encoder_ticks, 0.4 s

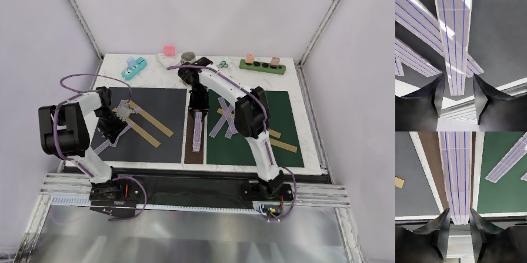R joints 39 127 118 -82 1 45, 294 -29 105, -1 0 -100, -8 -100 0, 27. L joints 8 95 56 -53 -1 51, 238 367 28, -4 0 -100, -68 -74 3, 40. Camera -199 -35 866, 49 1 -87, 1 -100 -1
2492,3492,3393,1111,2057,2559,27,2140,3133,2689,1451,2041,2627,40

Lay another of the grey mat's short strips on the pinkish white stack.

2491,3501,3286,1222,2059,2565,21,2141,3141,2675,1485,2044,2628,41
